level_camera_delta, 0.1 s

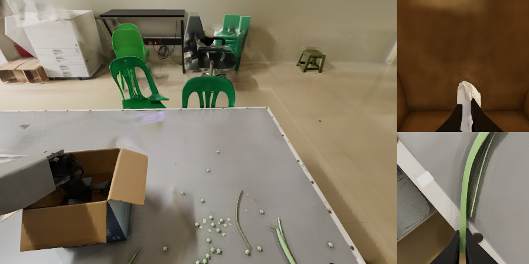R 366 674 123, -33 91 26, 62 0 78, 6. L -378 623 364, 0 100 -1, 13 -1 -99, 8. Base. Camera 693, 0 63 78, 100 -1 0

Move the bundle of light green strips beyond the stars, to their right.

R499489502500500500496 L500500500500500500497 B500500500
